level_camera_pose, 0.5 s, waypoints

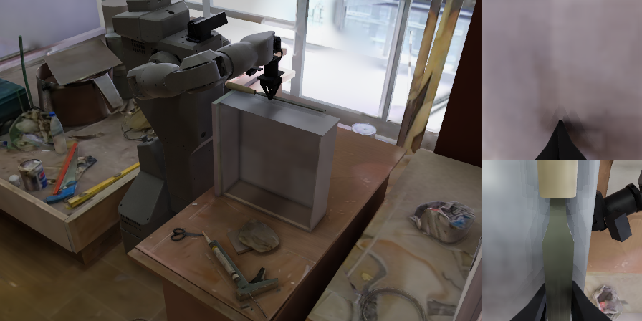R 119 814 1638, 4 100 -3, 55 0 83, 19. L 160 1041 1640, -10 5 -99, -99 1 10, 0. Camera 1299, 0 56 83, 100 0 0
R530704659504600497555500583019 L540760660490505401401501510000

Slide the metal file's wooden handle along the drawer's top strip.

R529704660508600494555500583000 L540760660491504401400501509000
